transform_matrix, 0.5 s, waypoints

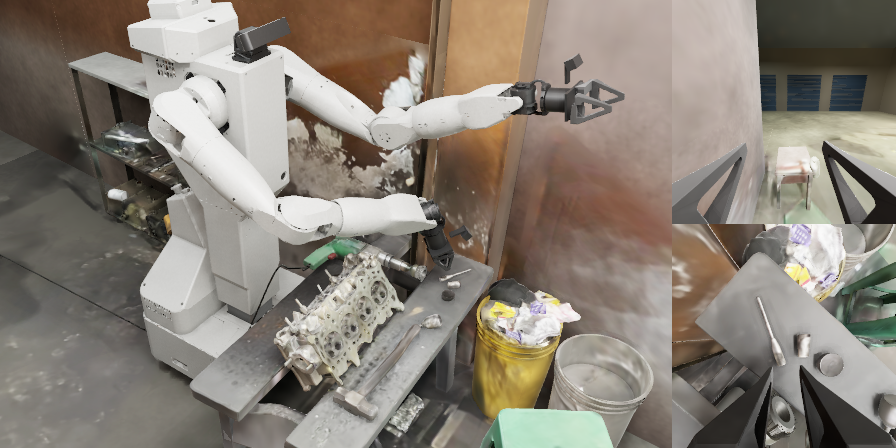R 630 223 70, 27 23 -93, 68 -74 2, 31. L 995 178 716, 98 -5 21, -5 -100 0, 89. Camera 1230 -1278 1305, -46 68 -56, 83 56 0
right matrix: 0.684 0.677 0.271 0.630 0.637 -0.736 0.231 0.223 0.356 0.015 -0.934 0.070; gripper: 0.031
left matrix: -0.208 -0.051 0.977 0.995 0.010 -0.999 -0.050 0.178 0.978 0.000 0.209 0.716; gripper: 0.089

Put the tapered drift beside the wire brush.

right matrix: 0.703 0.683 0.198 0.465 0.603 -0.720 0.344 0.256 0.378 -0.122 -0.918 0.119; gripper: 0.024
left matrix: -0.208 -0.052 0.977 0.995 0.010 -0.999 -0.051 0.178 0.978 0.000 0.208 0.716
